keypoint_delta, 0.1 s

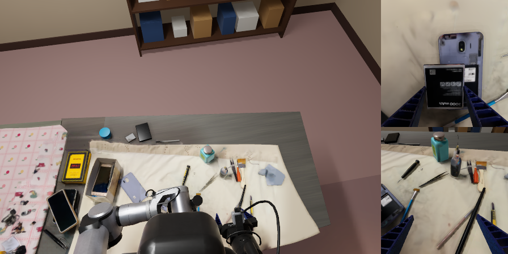R 153 1112 214, -19 56 81, 98 4 21, 103. L -72 1175 219, -16 98 10, 54 1 84, 62. Camera 1219, -1 87 49, 100 1 0

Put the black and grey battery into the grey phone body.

L518500504487500491507500507
